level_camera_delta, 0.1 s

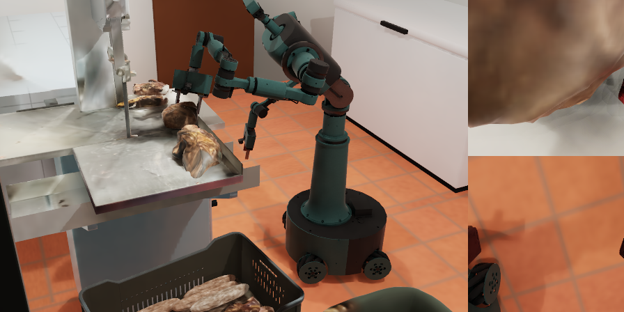R 66 1426 2736, -16 99 1, -7 -2 100, 86. L -184 869 2040, -19 90 -38, -89 0 45, 86. Base. Camera 1410, 0 47 88, 100 0 0

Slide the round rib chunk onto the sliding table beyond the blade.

R500500500 L493501492500495500499
